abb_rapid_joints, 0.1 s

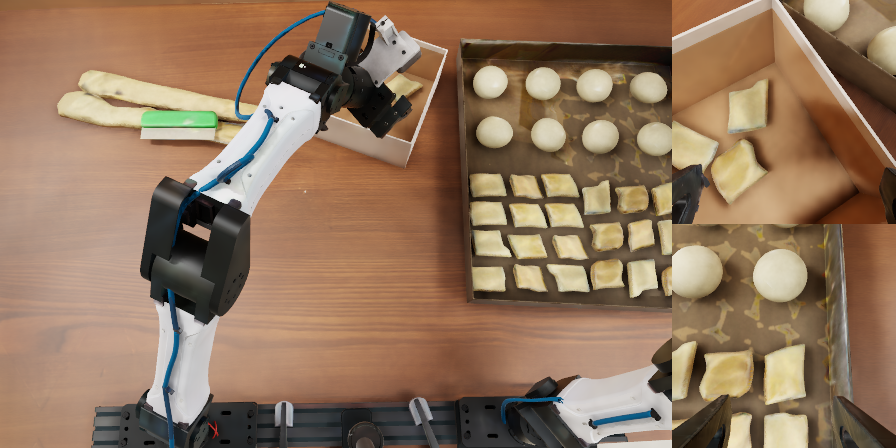R joints -53 101 69 -30 -30 -45, 315 -528 124, 64 -1 -77, -2 -100 0, 51. L joints -27 129 108 -33 18 21, 490 -55 135, 37 -55 -75, -81 -59 3, 87. Camera 38 27 919, 29 0 -96, -2 -100 -1
T_ROB_R: MoveAbsJ [-52.8,100.5,68.6,-30.2,-30.3,-44.9], vmax, fine, tool0;
T_ROB_R: g_MoveTo 51.5;
T_ROB_L: MoveAbsJ [-26.5,128.6,108.2,-32.7,18.4,21.1], vmax, fine, tool0;
T_ROB_L: g_MoveTo 86.9;

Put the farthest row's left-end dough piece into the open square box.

T_ROB_R: g_MoveTo 52.7;
T_ROB_L: MoveAbsJ [-25.9,123.2,101.9,-30.6,18.5,21.1], vmax, fine, tool0;
T_ROB_L: g_MoveTo 94.3;
